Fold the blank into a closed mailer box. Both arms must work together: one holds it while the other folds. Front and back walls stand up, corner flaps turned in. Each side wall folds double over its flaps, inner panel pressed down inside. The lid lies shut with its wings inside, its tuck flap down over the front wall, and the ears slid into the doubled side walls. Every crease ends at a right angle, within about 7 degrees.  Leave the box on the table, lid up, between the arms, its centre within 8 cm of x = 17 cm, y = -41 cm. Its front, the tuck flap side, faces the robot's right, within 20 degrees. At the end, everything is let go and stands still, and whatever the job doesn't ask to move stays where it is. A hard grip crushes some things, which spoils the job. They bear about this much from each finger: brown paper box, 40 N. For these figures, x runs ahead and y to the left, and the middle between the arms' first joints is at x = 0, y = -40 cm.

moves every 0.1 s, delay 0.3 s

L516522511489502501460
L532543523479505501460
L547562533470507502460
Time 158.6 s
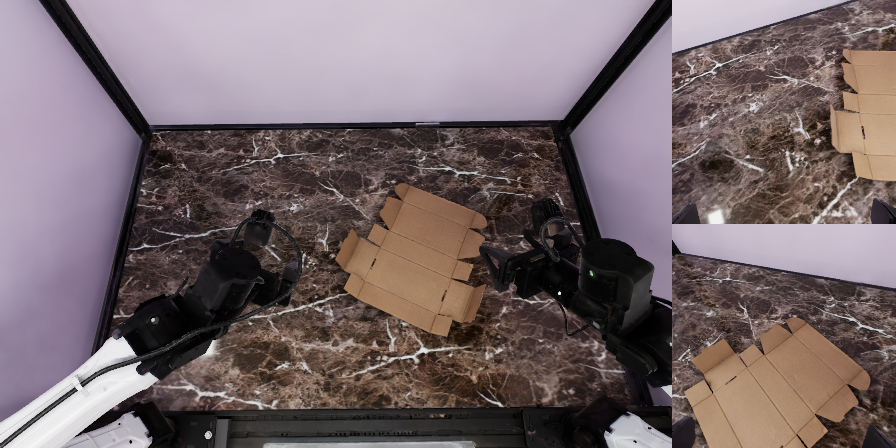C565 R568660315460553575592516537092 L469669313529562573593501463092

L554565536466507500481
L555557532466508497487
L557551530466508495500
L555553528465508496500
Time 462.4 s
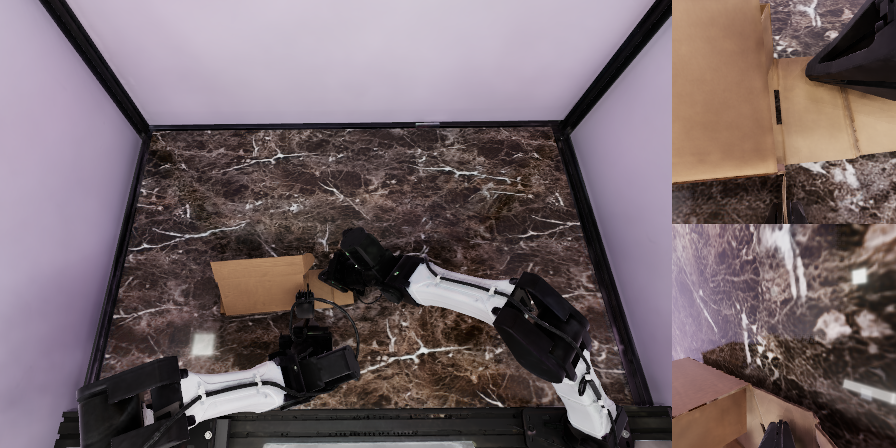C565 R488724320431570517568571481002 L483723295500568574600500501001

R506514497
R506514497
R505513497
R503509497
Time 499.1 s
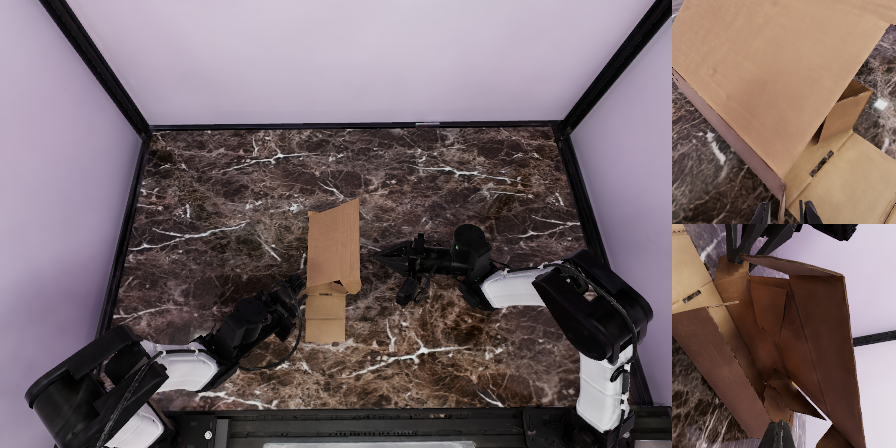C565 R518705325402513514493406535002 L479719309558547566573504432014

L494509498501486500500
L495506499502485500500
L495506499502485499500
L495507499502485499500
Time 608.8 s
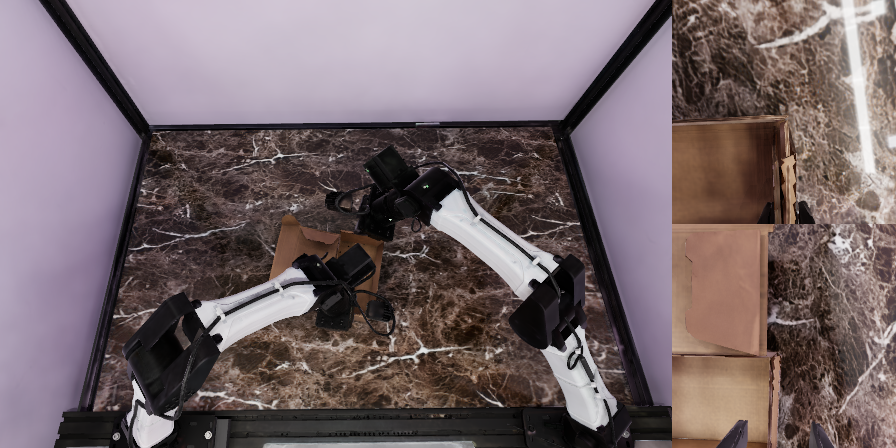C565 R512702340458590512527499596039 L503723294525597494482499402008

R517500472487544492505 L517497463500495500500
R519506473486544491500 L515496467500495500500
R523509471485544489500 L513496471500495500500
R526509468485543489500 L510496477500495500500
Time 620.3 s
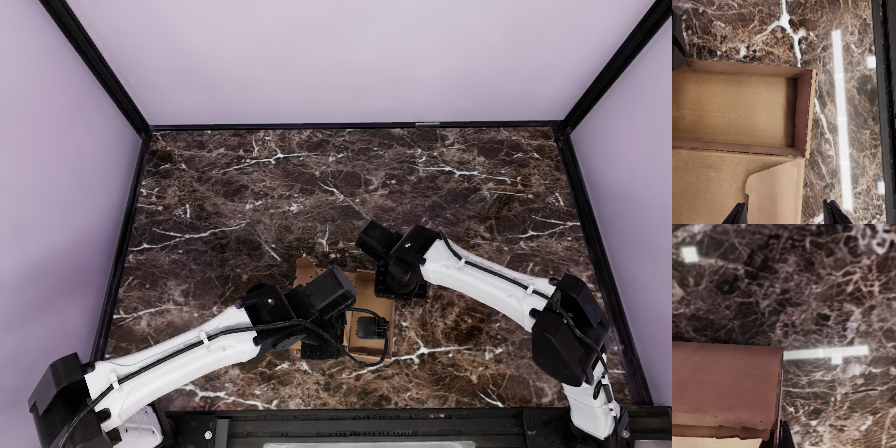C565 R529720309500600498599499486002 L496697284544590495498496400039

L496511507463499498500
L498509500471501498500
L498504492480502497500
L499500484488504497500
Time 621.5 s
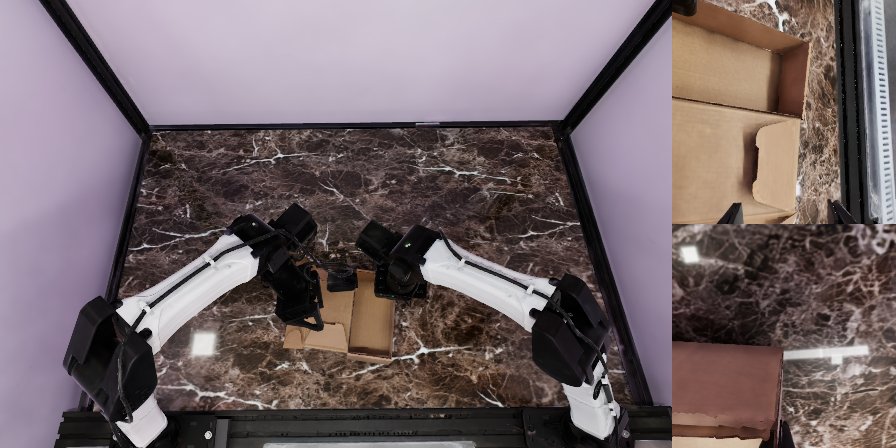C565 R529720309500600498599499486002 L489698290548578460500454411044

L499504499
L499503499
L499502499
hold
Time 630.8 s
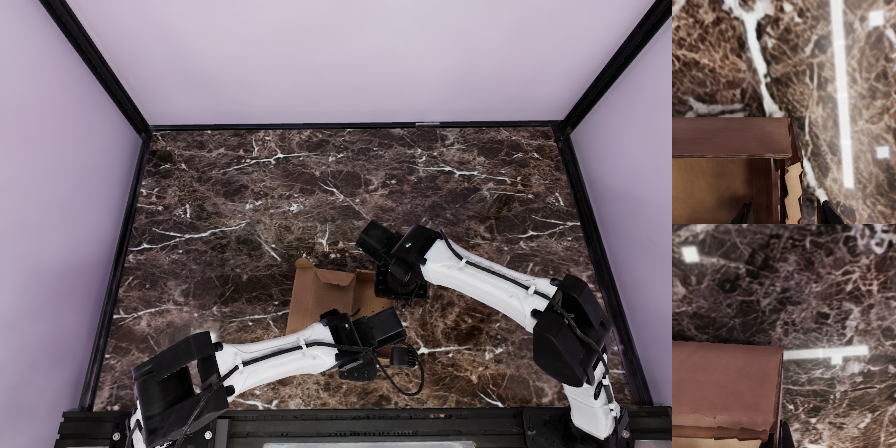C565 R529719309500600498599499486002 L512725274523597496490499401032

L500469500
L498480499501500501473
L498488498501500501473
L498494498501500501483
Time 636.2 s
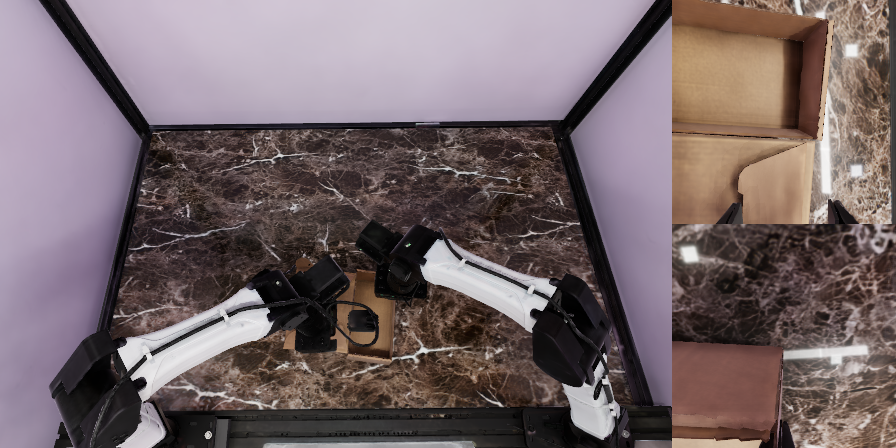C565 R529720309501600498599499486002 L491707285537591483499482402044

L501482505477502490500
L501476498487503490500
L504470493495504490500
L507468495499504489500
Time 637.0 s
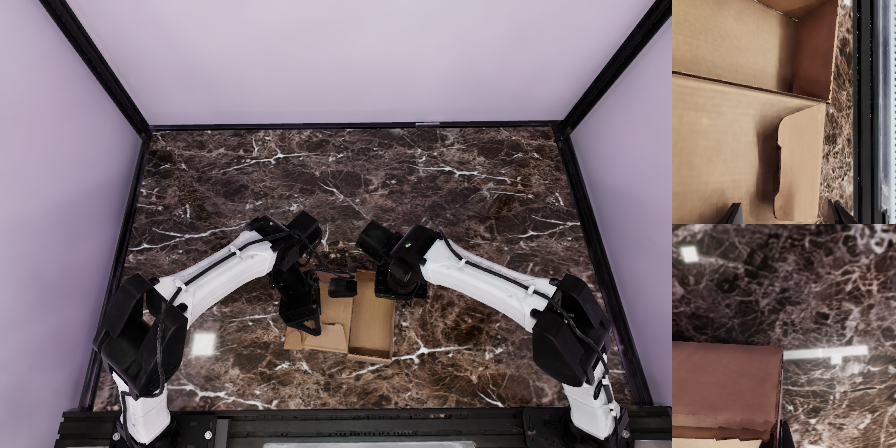C565 R529720309501600498599499486002 L487709289540578452500447415044

L503485501503501495500
L501491501502500498500
L500498502
L499503501
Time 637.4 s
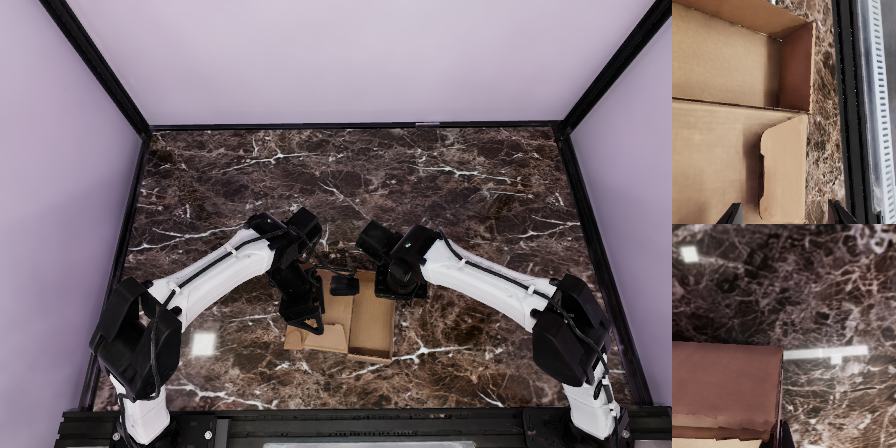C565 R529720309501600498599499486002 L489704289545575452495449414044

L499504501
L499504501
L499504501
L499503501
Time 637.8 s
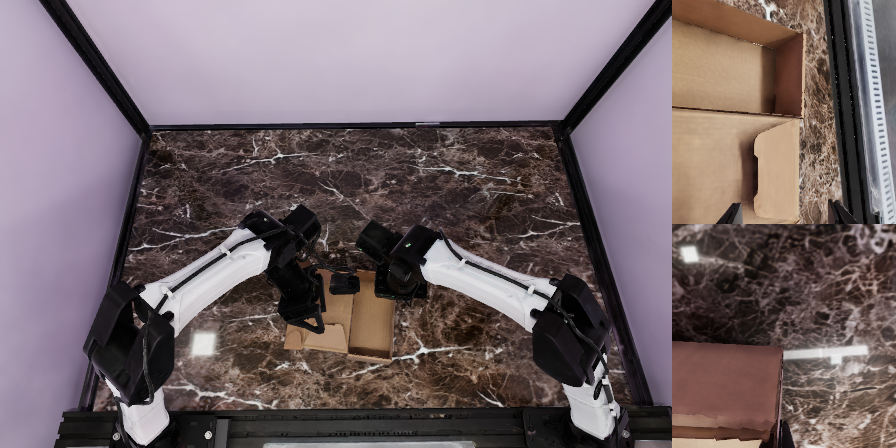C565 R529720309501600498599499486002 L490702289546575453494449414044

L499503501
L499503501
L499503501
L499503501
L502508500498498497495
L504513500496497493495
L507517499494496489500
L509519497492495486500
L510517497493495488500
L511515496494497491500
L511513495494498494500
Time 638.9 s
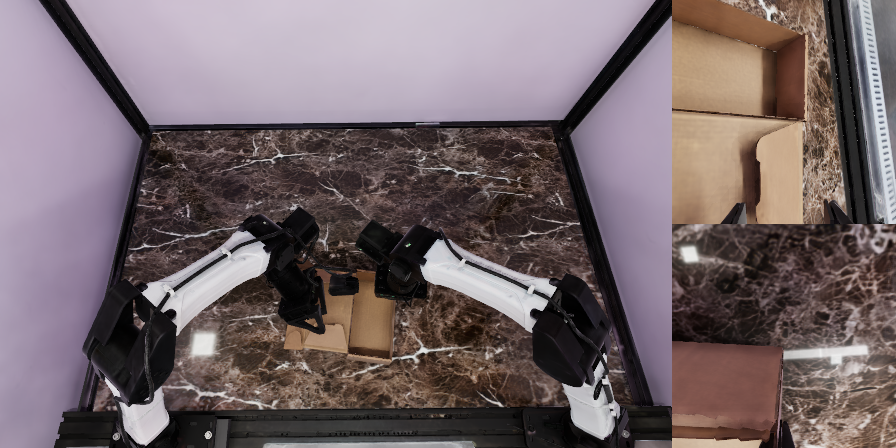C565 R529720309501600498599499486002 L490705289551571452493447415040

L510514494494499496500
L506514489493499498500
L503512484492499499500
L502509481493499499500
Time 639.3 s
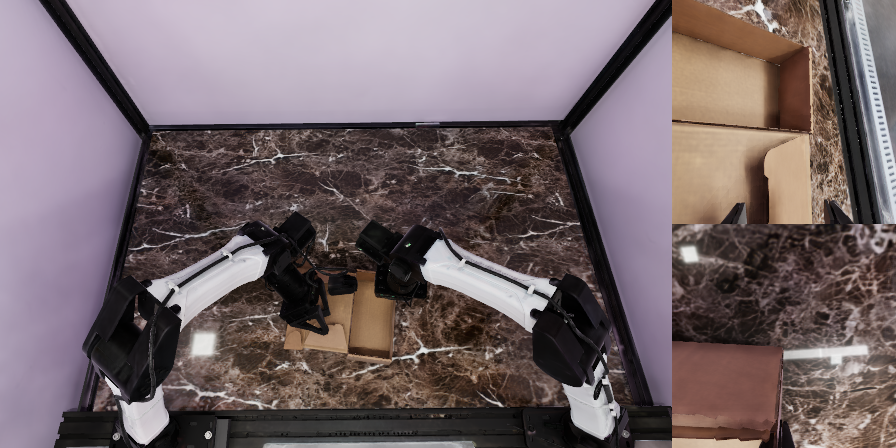C565 R529720309501600498599499486002 L492708289557567452492446416040

L503506480494500499500
L503502482496500498500
L504497486498500497500
L503494486500500497500
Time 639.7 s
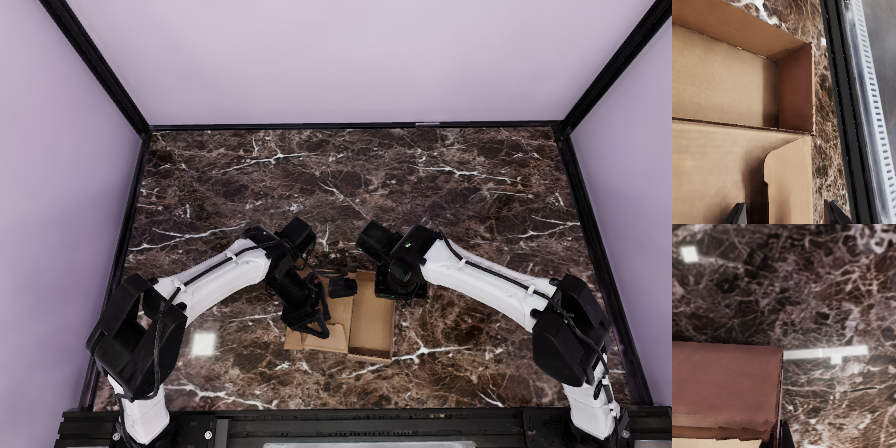C565 R529720309501600498599499486002 L492711286556565449494442419040

L503491486503500496500
L503490485506501495500
L503491486509501495500
L503494488512502497500
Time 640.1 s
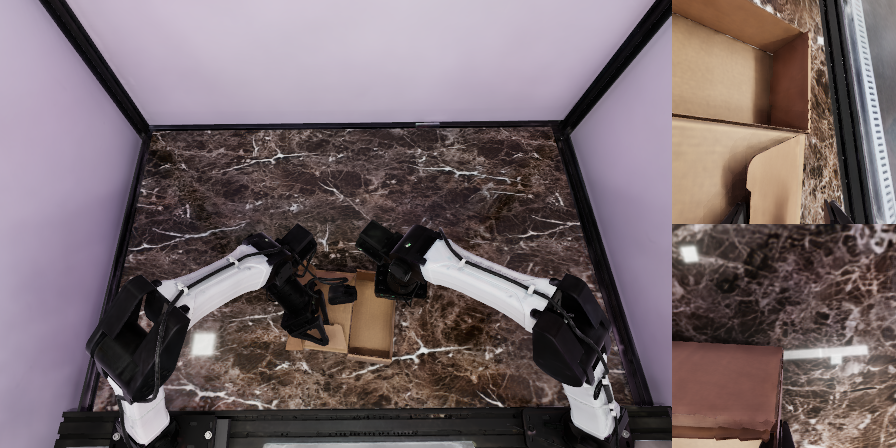C565 R529720309501600498599499486002 L492712283556565449495441419040

L502497489515502499500
L502500491518502500500
L501502492519502501500
L500504494521502502500
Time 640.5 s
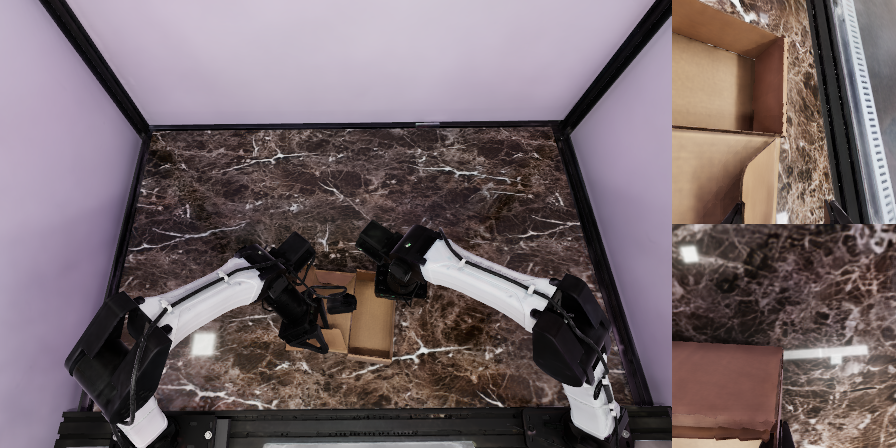C565 R529720309501600498599499486002 L492709279557567453492448415040

L500505496523502502500
L500506497524501502500
L500506498525501502500
L501505500524500502500
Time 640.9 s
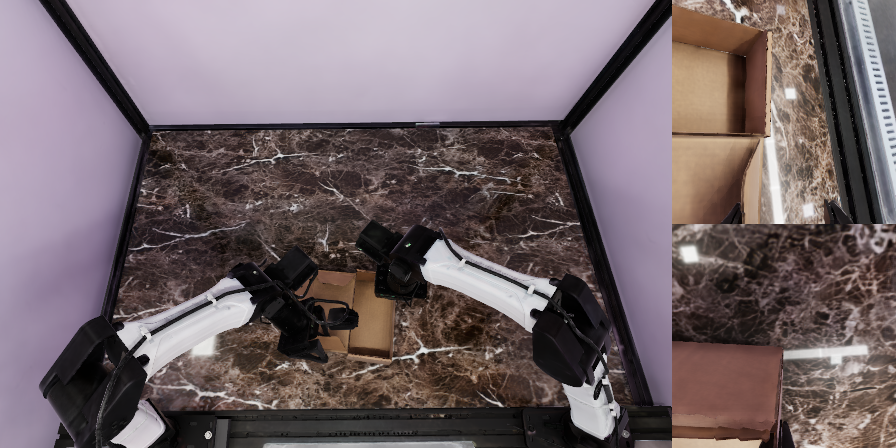C565 R529720309501600498599499486002 L492709275554575463489463408040

L502505501523499501500
L502505502521499501500
L501505503520498501500
L502503505515498500500
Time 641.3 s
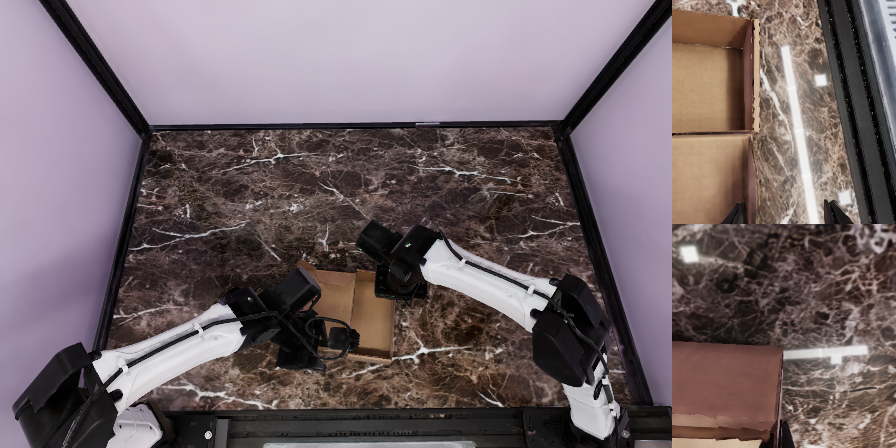C565 R529720309501600498599499486002 L491710273551583477486482403040

L502502506511498499500
L502501507507498499500
L502502505505498499500
L502502503504499499500
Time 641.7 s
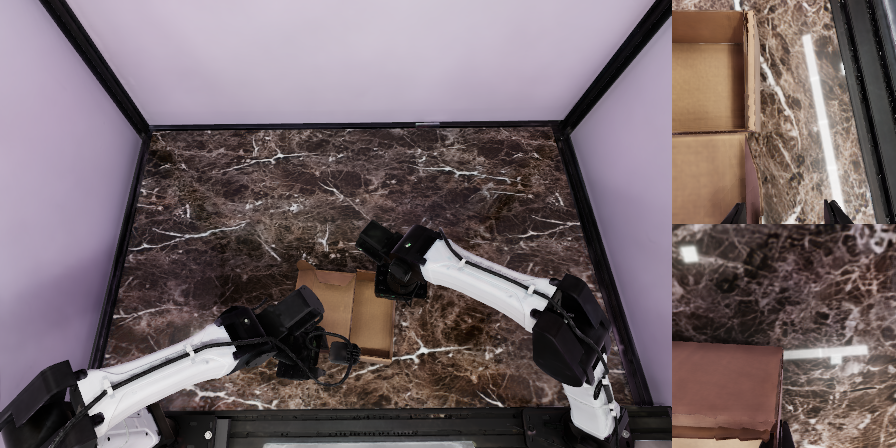C565 R529720309501600498599499486002 L491711272550586488486494401040

L502501502503499498500
L502500502503499498500
L502499501
L502498501
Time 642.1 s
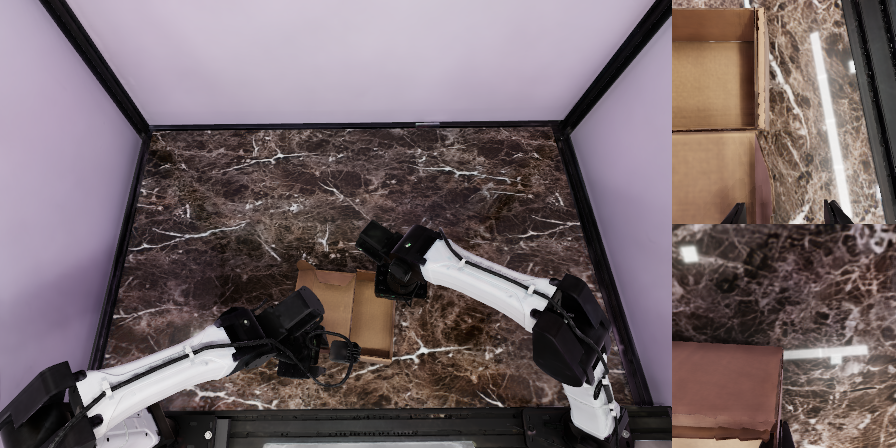C565 R529720309501600498599499486002 L491711273549586491487497401040

hold
hold
hold
hold
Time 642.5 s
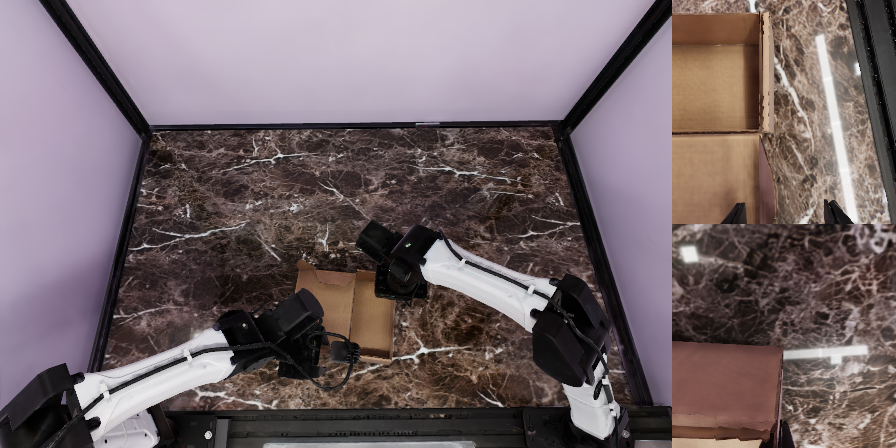C565 R529720309501600498599499486002 L491711274551586493488500401040

hold
L500502503501500498500
L500502507502500495500
L501503510498501495494
L503500514494501496494
L505498514491502497487
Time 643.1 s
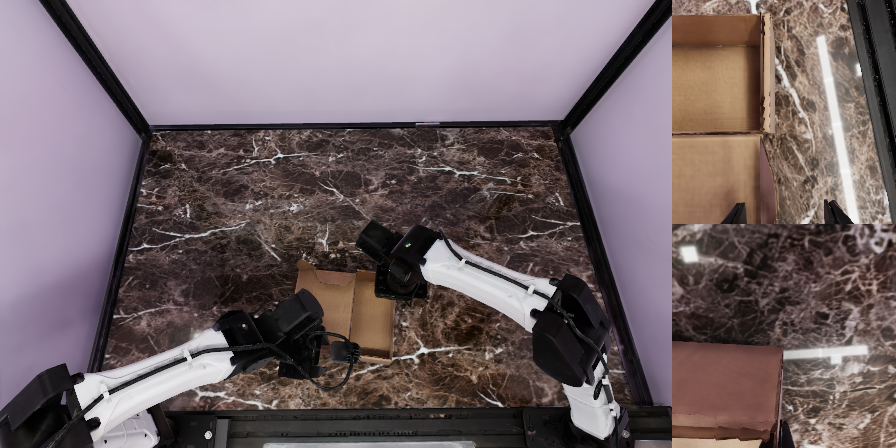C565 R529720309501600498599499486002 L491712273551586494488500401040

L507498511489503498491
L507498505491504499483
L504498501492504499488
L502499498494504500492
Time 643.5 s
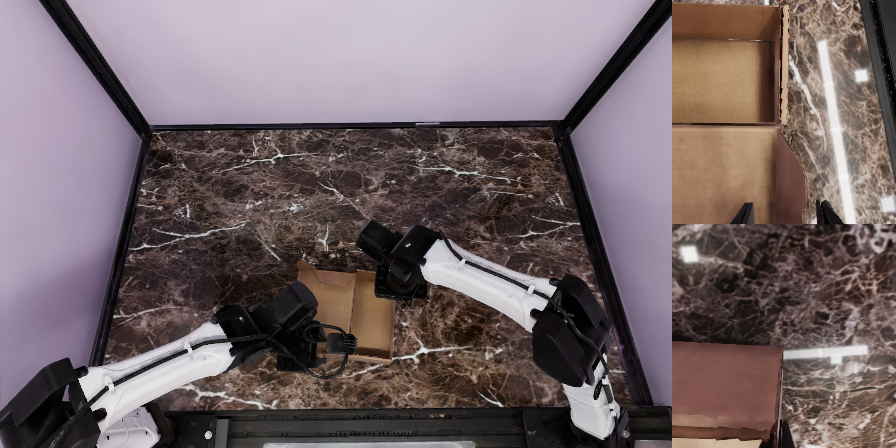C565 R529720309501600498599499486002 L491712278554584491491496401026

L502499499495504500500
L502499500496503500490
L502499501496503500490
L502499501497502499495
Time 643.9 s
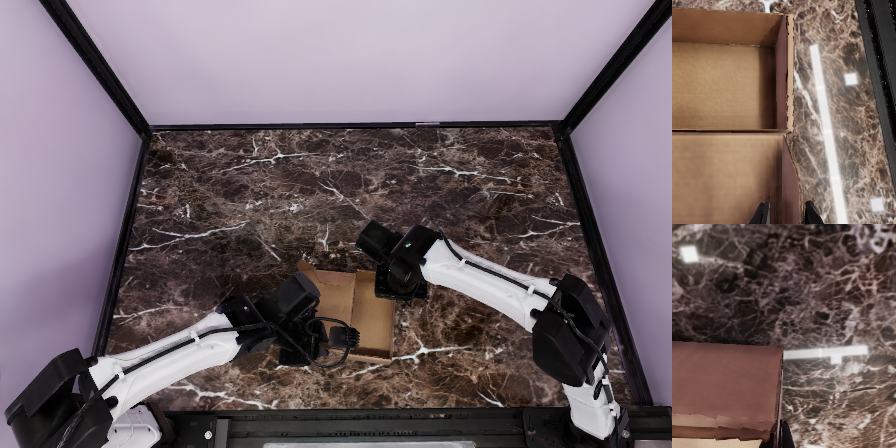C565 R529720309501600498599499486002 L492712278553584487489491401015

L500500498497502500500
L500500498
hold
hold
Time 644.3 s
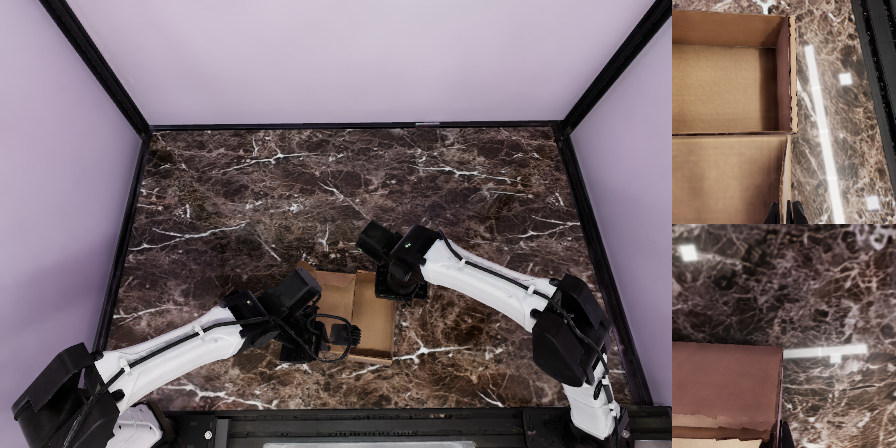C565 R529720308501600498599499486002 L492712278554583484488489401002

hold
hold
hold
hold
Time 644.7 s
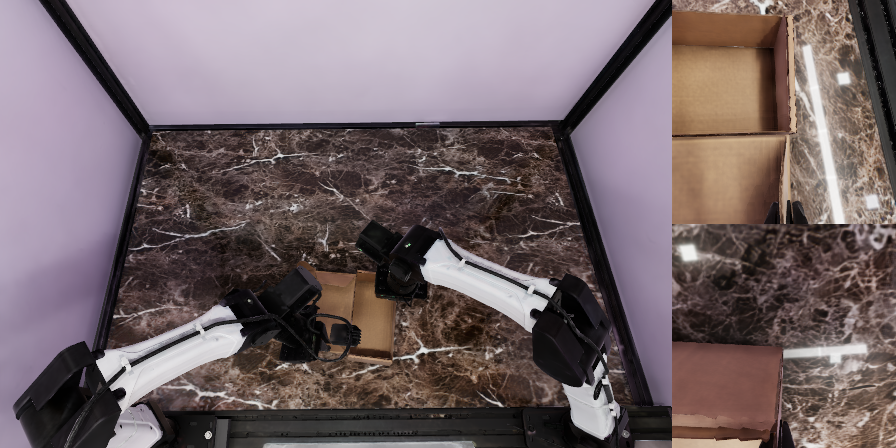C565 R529720308501600497599499486002 L492712278554583483487489402002

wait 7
L500500500500500500506
L500500500500500500506
L500500500500500500505
L500501502
L500501503
L500501503
L500501502501499500505
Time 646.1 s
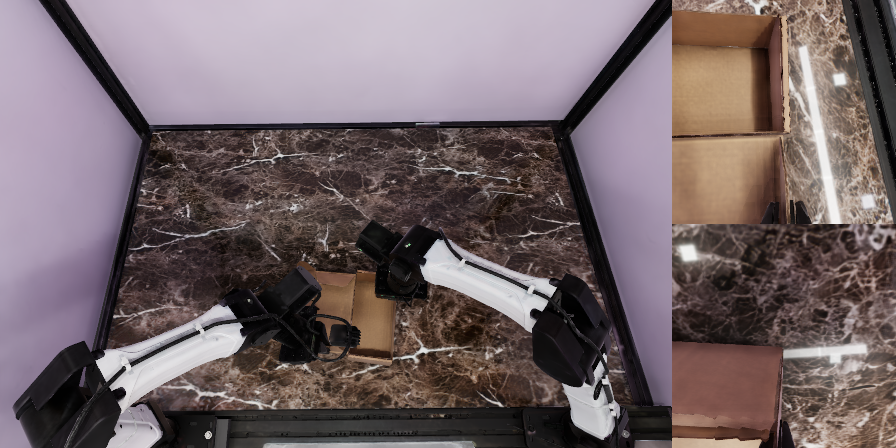C565 R529720308501600498599499486002 L492712277554582482486487402005

L500501502501500500505
hold
L500500502
hold
hold
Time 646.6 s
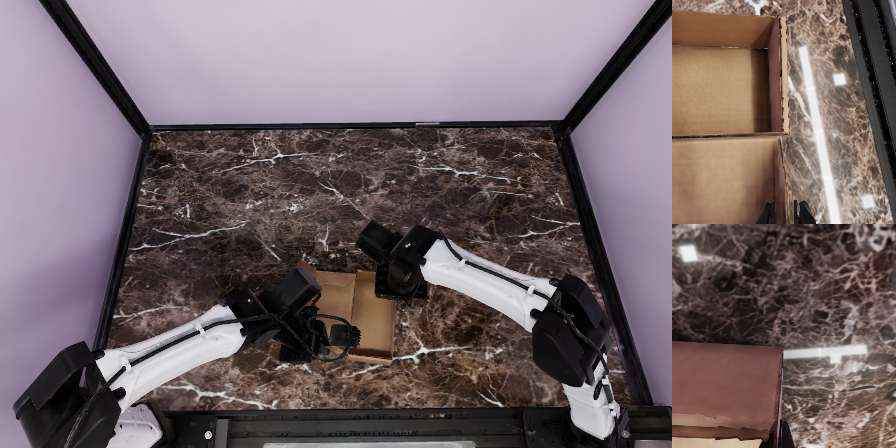C565 R529720308501600498599499486002 L492712277553582482486487402009

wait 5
L501500502501499500508
L500500501501499500508
L500500501501499500506
hold
hold
hold
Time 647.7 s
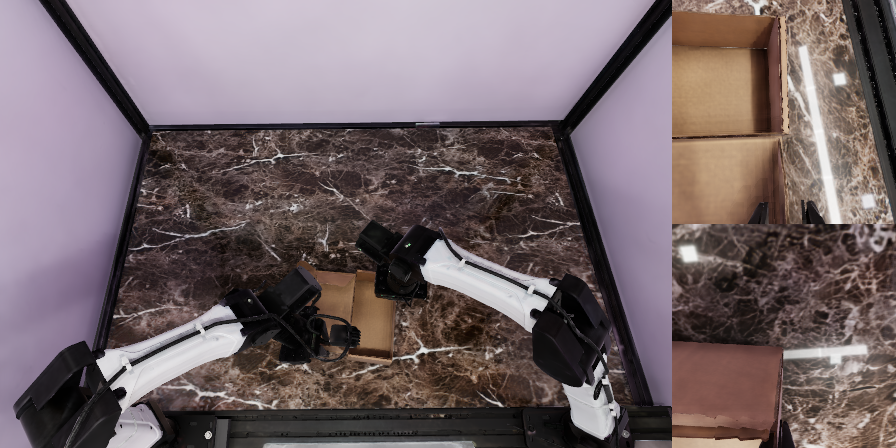C565 R529720309501600498599499486002 L492712277554582482486487402016

L499500501500499500505
L499500500500499500505
hold
hold
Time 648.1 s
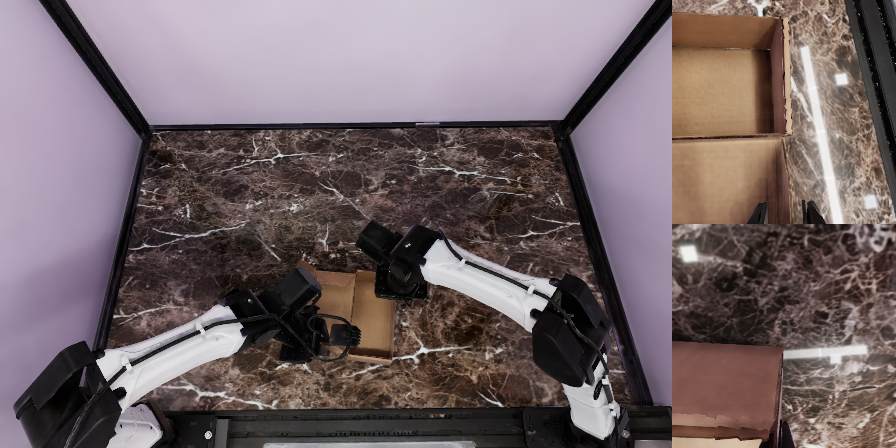C565 R529720309501600498599499486002 L492712278554583483486488402018

hold
hold
hold
hold
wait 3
